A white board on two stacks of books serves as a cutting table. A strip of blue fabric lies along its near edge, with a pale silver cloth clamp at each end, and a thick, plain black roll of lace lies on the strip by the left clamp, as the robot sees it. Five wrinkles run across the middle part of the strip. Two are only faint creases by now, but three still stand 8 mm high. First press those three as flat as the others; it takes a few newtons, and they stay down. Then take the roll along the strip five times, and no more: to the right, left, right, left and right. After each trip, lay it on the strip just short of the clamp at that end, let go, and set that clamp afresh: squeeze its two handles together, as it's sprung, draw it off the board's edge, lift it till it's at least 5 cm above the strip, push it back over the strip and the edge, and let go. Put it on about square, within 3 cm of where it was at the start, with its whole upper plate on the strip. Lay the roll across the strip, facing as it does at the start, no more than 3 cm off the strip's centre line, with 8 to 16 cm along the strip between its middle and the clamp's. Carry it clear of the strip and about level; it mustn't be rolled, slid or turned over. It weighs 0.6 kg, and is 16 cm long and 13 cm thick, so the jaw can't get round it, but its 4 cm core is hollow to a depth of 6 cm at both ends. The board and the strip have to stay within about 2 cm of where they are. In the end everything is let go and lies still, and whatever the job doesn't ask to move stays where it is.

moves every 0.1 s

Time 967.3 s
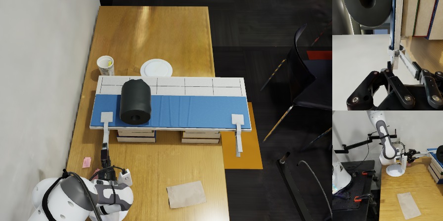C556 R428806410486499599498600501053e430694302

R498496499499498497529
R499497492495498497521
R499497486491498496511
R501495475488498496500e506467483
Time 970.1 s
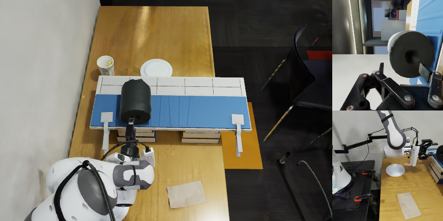C556 R460777423504500600500600500078e443673300

hold
R500502509
R499504518
R499504525
R499504528
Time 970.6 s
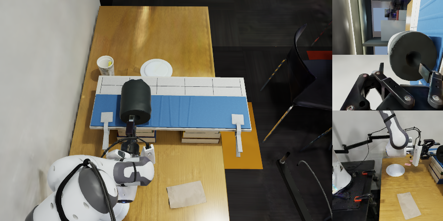C556 R460777427504500600500600500078e443675302

R499504528
R499504526
R498504524e493516509
R498504521e492516507
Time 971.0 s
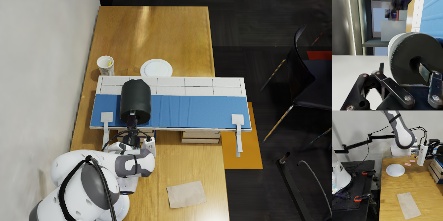C556 R461777435505500600501600500078e443678305

R497504520
R497504519
R498504518
R499503518
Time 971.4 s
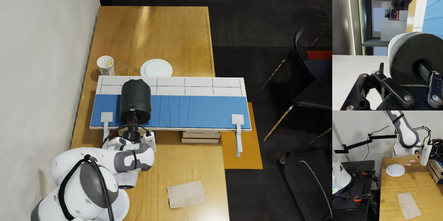C556 R461777440505500600502600500078e442681307

R499503517
R499503516e493515504
R498503512500499502460e491514502
R497503508500499503460
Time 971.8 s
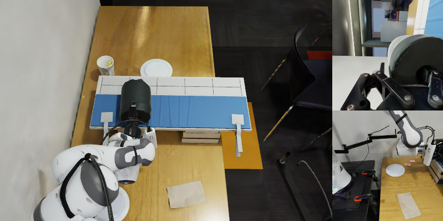C556 R462777445505500600503600499070e442683309

R495503503500499503460
R494503499501499503460
R494501496501499503460
R497501494500499503460
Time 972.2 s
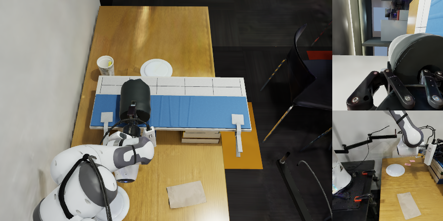C556 R461777445504500600502600500049e441684309

R501495494500500503460e490500490
R501488493500500503460e491496487
R501479493500500502460
R501470493
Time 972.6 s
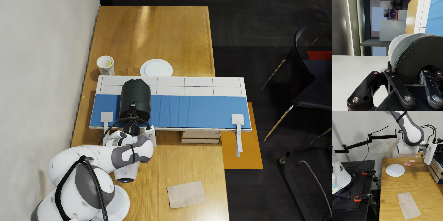C556 R461776445505502600503600497049e440684307

R515463494502500503490
R528457494503501504490
R548457493504502505490
R562459492504504505490e516475494
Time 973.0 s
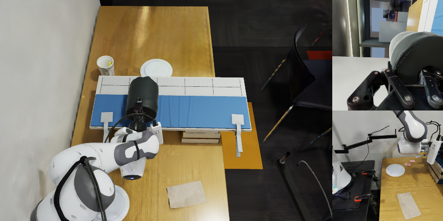C556 R470770445506503600505600497048e441681306

R571465492504504505490e516481499
R574470493504505505490
R574475494504504506490
R572477495505504506490
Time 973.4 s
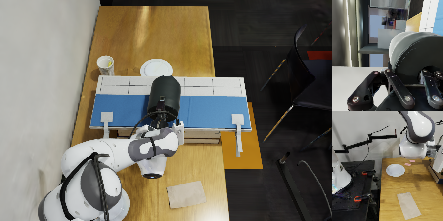C556 R495767444512505599505600494047e445680309

R571479497506503505490e513502513
R570481498507503505490e494524513
R569485500507502504490
R565491502507501503490
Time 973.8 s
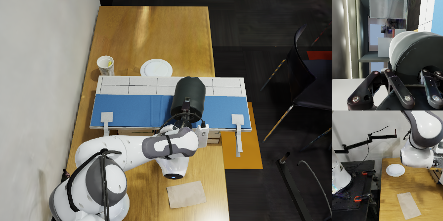C556 R518766442519505598502600494047e448683314

R561499505506498502490
R559504508506496501490e486584526
R545506512506495501490
R531507514506494501490
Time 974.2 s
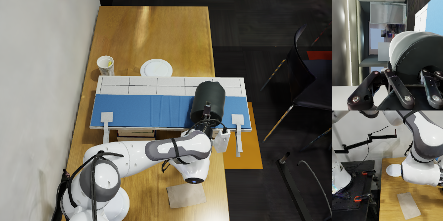C556 R541772439522505597502600494047e444703321

R512500515506494502490e500543511
R500489514506495502490e498525504
R493482513507496503490
R491481511506497503490
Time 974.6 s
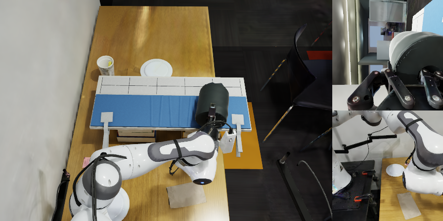C556 R545775440520505598503600494047e445712324

R491481510506497503490
R491481509506498503490
R492482507506498502490
R496485503505499501490
